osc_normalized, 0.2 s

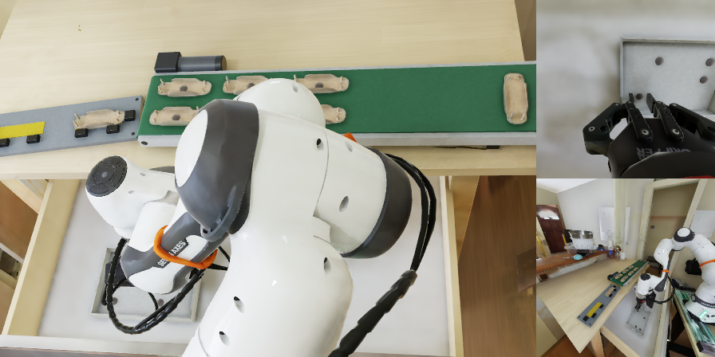R 439 84 -180, 0 -1 -100, 26 97 -1, 31. Camera -48 -193 848, 52 6 -85, -17 -97 -17

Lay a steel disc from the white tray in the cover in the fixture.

[-0.001, 0.000, -0.012, 0.000, 0.000, 0.000, 0.29]
